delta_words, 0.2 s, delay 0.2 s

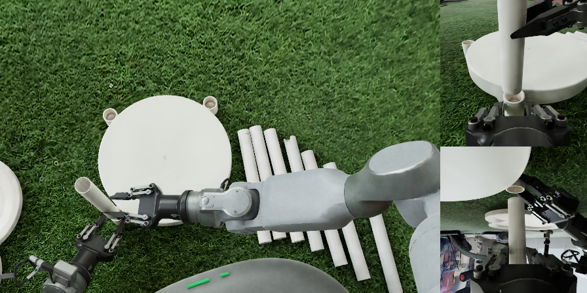R -237 1097 229, -96 28 8, -8 0 -100, 28. L -240 1223 229, 33 52 78, 92 0 -39, 35. Camera 1248, 0 95 31, 100 0 0

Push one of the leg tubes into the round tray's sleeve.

R left 2 down 4 near 1 tipaway 0 close 28 L right 0 close 35
